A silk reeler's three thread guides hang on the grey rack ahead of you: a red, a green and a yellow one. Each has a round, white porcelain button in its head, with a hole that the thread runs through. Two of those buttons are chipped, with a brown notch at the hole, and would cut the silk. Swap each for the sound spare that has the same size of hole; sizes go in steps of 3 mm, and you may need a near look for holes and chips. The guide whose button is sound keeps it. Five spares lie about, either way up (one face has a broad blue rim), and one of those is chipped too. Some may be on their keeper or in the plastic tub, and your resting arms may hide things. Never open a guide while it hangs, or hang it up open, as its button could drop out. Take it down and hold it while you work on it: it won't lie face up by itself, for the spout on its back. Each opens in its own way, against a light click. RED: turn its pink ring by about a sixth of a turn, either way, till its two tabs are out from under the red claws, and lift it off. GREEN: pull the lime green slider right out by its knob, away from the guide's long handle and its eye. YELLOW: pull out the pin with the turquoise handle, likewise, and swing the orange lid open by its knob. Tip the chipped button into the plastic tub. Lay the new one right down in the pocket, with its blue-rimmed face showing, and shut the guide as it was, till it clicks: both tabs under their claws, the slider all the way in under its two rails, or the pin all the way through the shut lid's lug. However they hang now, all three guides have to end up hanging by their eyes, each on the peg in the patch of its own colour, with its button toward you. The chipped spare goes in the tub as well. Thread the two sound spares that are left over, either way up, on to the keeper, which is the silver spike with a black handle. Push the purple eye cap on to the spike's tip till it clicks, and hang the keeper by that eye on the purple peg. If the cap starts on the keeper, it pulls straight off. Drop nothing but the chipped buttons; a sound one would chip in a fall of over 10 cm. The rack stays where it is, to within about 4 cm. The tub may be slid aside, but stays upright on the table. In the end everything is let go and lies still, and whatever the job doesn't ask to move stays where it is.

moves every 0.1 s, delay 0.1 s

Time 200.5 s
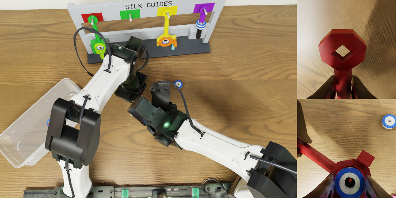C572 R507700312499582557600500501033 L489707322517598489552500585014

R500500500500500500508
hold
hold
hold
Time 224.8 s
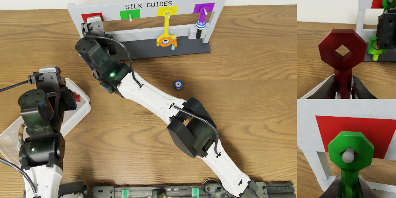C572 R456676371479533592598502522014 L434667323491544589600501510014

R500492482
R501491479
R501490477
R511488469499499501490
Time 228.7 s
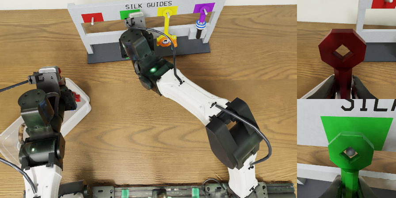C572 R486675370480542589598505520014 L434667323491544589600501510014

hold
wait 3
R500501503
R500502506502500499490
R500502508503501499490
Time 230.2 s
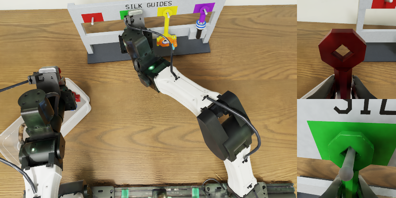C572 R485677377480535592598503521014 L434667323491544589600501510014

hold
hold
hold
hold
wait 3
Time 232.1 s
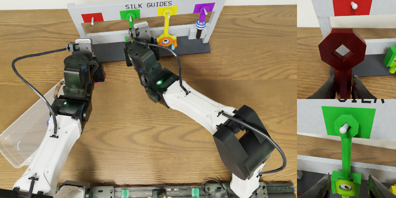C572 R493672358479537591597500523039 L454674351495547588600501506014

R540525431484484493500 L503498539503495499490
R540530432483482492500 L498497528503496499490
R540529432484481493500 L500496521503498499490
R539527431484479493500 L499493513503498499490
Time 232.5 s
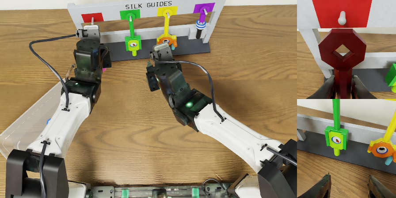C572 R508678338471553580593496536039 L456677360493547588600501508014

R538528430483479493500 L498491509503498499490
R535528431484479494500 L498490506503498499490
R533529432485479495500 L498490506503498499490
R527527441486481496500 L498490506502498499490
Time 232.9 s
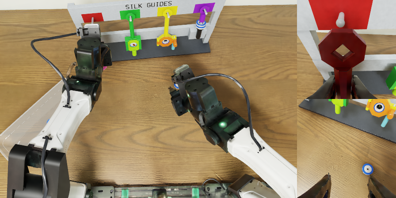C572 R524683318466567566586495550039 L456677361493546588600501508014

R521525449488483496500 L498490506502498499490
R512522461490486498500 L499493504
R508520467492488498500 L499498501
R503518476493491499500
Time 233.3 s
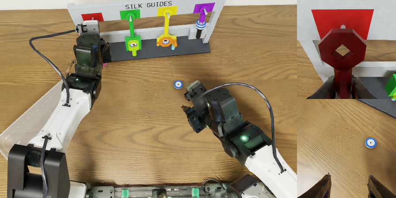C572 R530686308461573556580496560039 L456675363491544589600500509014

R501517481494494500500
R500516484494496500500
R501517485494497500500
R502516485494497500500
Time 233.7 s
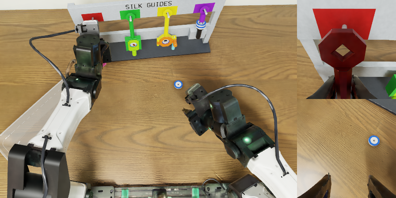C572 R530686307460573555578496562039 L455675363491544589600500510014

R502516485494497500500
R501512489496498500500
R500506494
R500503497
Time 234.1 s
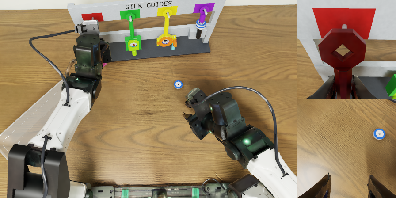C572 R531690304459576551577499564039 L455675363491545589600500510014

R500502498
hold
hold
hold
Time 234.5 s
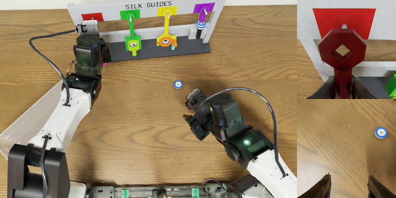C572 R531690303459576550577499564039 L455675363491545589600500510014

hold
L500502504
L499503507
L499504509
L499503509
L500499506
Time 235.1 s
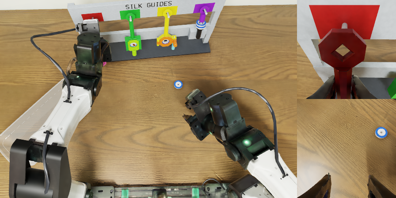C572 R531690303459576550577499564039 L455677365491546588599501510014

L500497504
L500496502
L501496502
L500497504
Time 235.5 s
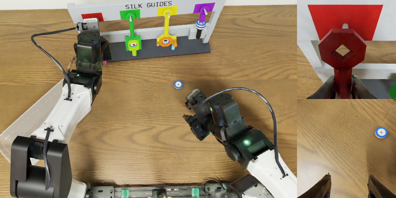C572 R531690303459576550577499564039 L455677365490546588599501511014

L501498507
L501499506
L501500503
hold
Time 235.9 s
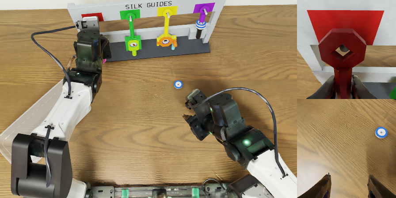C572 R531690303459576550577499564039 L455676367490545589599500511014

hold
L501501504
L500501506
L500502508
L500502509501501500490
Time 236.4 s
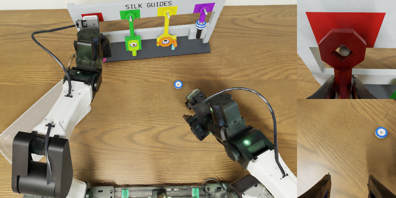C572 R531690303459576550577499564039 L455677368490545589599500511014

L500503510503501500490
L500503511504501500490
L499504509503501501490
L499505508502501501490
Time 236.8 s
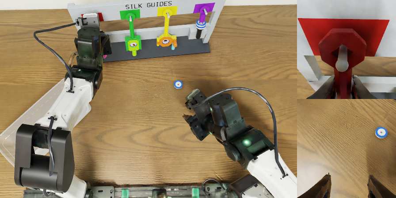C572 R531690303459576550577499564039 L455678372491541591599499511014

L499503505
L501501502
hold
hold
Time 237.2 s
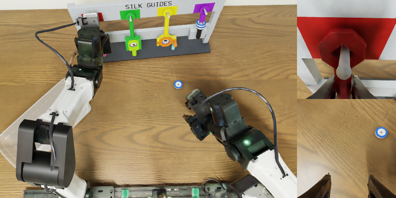C572 R531690303459576550577499564039 L454678373490541591599499511014

L500500500501501501527
L500500500501501501527
L500502500500501501520
L501504499
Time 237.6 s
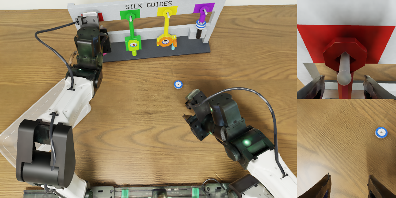C572 R531690303459576550577499564039 L454677374490539592599500511039

L501504498
L501504499
L503500489
L506496479
L517487459
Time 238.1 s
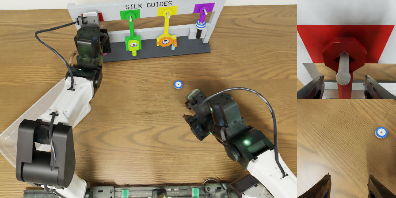C572 R531690303459576550577499564039 L454678372490540591599500510039

L526475445
L551477461504500498500
L564488484505498498500
L561506498502496498500
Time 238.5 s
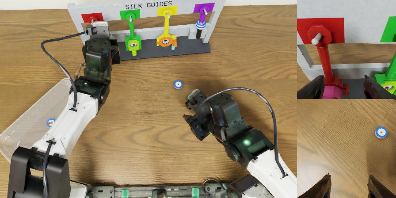C572 R531690303459576550577499564039 L470672360496538592600501504039

L552506505502494498500
L532498505504493498500
L521494504504494498500
L508494502503494498500
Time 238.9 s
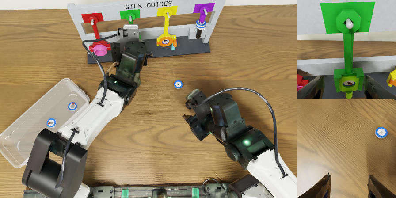C572 R531690303459576550577499564039 L485675362495538592600501505039

L504494501503495498500
L502495500502496499500
L503496499502498499500
L504496499
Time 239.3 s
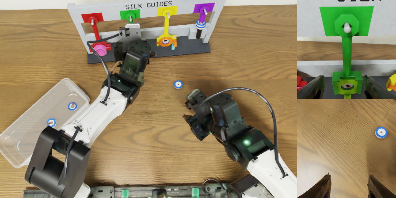C572 R531690303459576550577499564039 L485674362493537592600501508039

L505497499
L504497499
L502498500
hold
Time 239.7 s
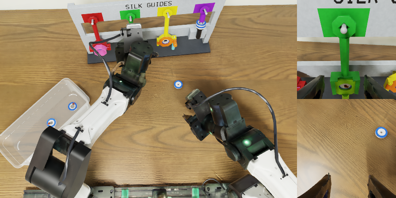C572 R531690303459576550577499564039 L486674362492536593600500508039

hold
hold
hold
L498503509500499500500
L495506517
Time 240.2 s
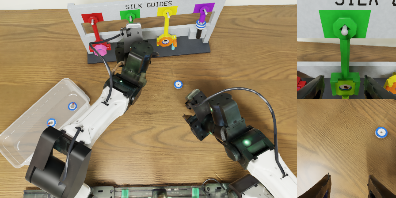C572 R531690303459576550577499564039 L486673363492536593600499509039

L493510526501498500500
L491513530
L490513529
L492511525499500502500
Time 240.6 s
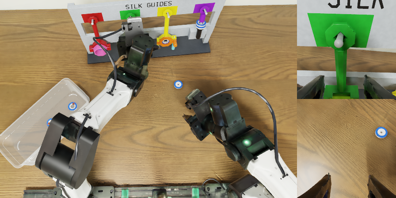C572 R531690303459576550577499564039 L485677372489534593599498512039

L494507520
L495505516
L494503510
L494503506
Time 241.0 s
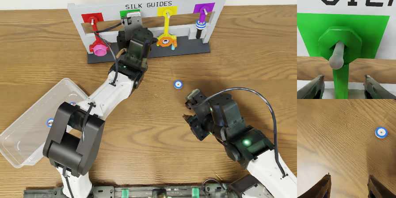C572 R531690303459576550577499564039 L485679376489534593599499513039

L495502504
L495502503
L495502503
L495502503
L496502502
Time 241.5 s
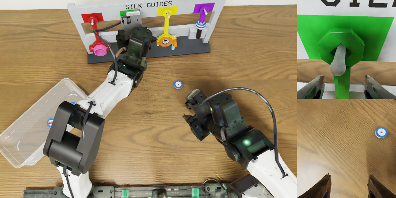C572 R531690303459576550577499564039 L484679377489534593599499512039

L498501501
hold
L500501500500500500461
L499500500500500500461
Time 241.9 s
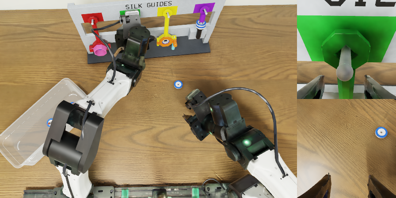C572 R531690303459576550577499564039 L484679378490534593599500511016

L499500500500499500485
L498501500500499500487
L498500500500499500487
L498501499500499500487
L500498495
L503495491
L503493488
L502491485
L500491486
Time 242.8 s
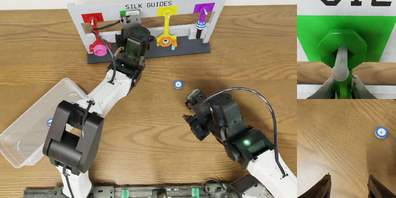C572 R531690303459576550577499564039 L484679377490535593599500510013

L500492487
L501492488
L500492489
L501492489
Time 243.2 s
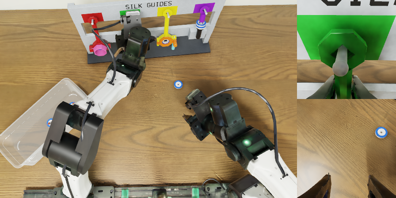C572 R531690303459576550577499564039 L484679377490535593599500511013

L501492489
L500493492
L500495496
L501496498
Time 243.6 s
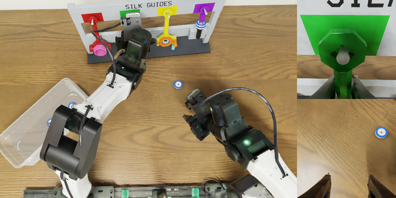C572 R531690303459576550577499564039 L484678374489535593599500512013

L501498499
L501498499
L501498500
hold
L501498500
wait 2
R496501501500495500500 L502497495
R492503502500490500500 L502496490
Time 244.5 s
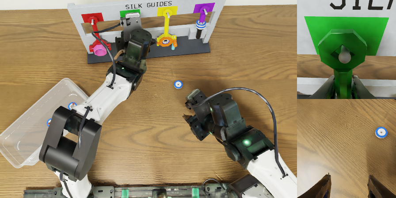C572 R531690303459576550576499564039 L484677374489535593599500512013

R483508505500478500500 L503495485
R475510507500468500500 L502495484
R470508508502464501500 L502494480
R467501510505464504500 L502494476
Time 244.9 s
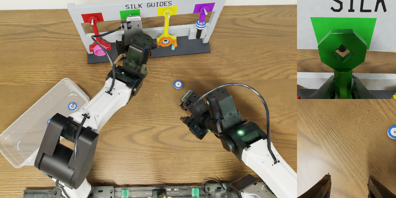C572 R528697303453580538564501577039 L485674369490534593599500511013

R471498510506474505500 L502503463491494494490
R477499508505483505500 L502510451484488488490
R484495506504490504500 L502522452476479477490
R488493505503494503500 L502527461472471469490
